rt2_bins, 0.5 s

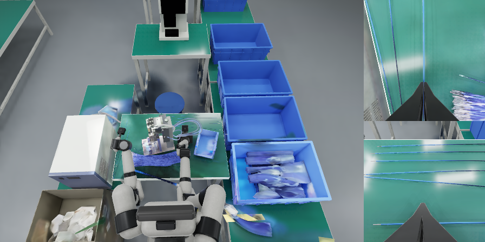R 600 -85 24, 88 0 -48, -1 -100 0, 0. L 493 323 49, 36 -9 -93, -19 -98 2, 1. Camera -90 -46 1288, 53 -2 -85, -3 -100 0

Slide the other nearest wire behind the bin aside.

0 129 136 127 127 127 145 255 128 128 128 128 128 128 255
